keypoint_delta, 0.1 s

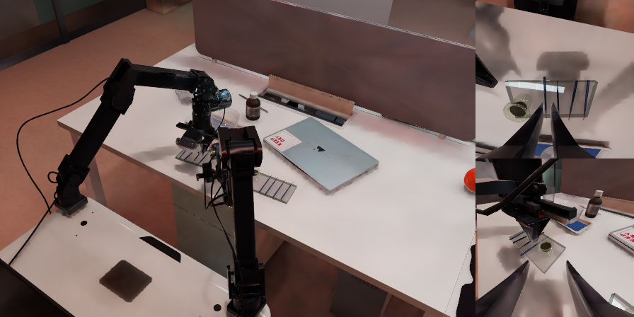R -54 892 1078, -25 28 93, 97 0 26, 58. L -115 902 1147, -5 100 -7, -89 -1 45, 13. Camera 940, 0 63 78, 100 0 0

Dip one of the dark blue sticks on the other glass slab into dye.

R500500500495500499504500501 L498499486508501519516500515
